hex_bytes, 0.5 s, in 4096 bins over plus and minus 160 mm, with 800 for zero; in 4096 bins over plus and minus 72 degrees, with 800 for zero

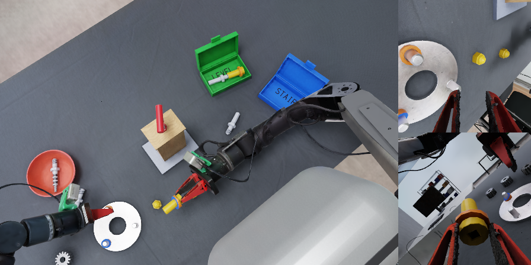R -42 793 55, -78 -10 -62, -49 70 51, 25. L -243 813 10, 65 73 22, 66 -69 30, 27. Camera 919, 0 96 28, 100 0 0

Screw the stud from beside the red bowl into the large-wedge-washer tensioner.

800800800800800800F09A333FF65BB407A6B8BBE5
